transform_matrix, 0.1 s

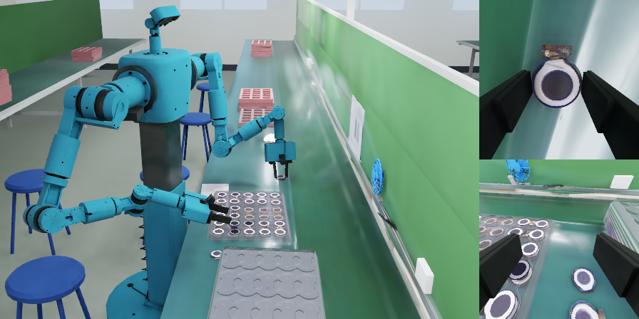R 367 -236 130, 84 43 -34, 46 -89 0, 68. L 374 458 19, 12 -17 -98, -85 -53 -1, 47. Camera 938 -1680 900, -32 88 -34, 94 34 0
right matrix: 0.305 0.457 0.836 0.367 0.158 -0.889 0.429 -0.236 0.939 0.002 -0.343 0.130; gripper: 0.068
left matrix: 0.520 -0.846 0.115 0.374 -0.829 -0.532 -0.173 0.458 0.208 -0.006 -0.978 0.019; gripper: 0.047

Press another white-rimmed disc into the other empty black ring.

right matrix: 0.306 0.456 0.836 0.367 0.157 -0.890 0.428 -0.238 0.939 0.000 -0.344 0.128
left matrix: 0.520 -0.846 0.115 0.375 -0.829 -0.532 -0.173 0.458 0.208 -0.006 -0.978 0.024; gripper: 0.048
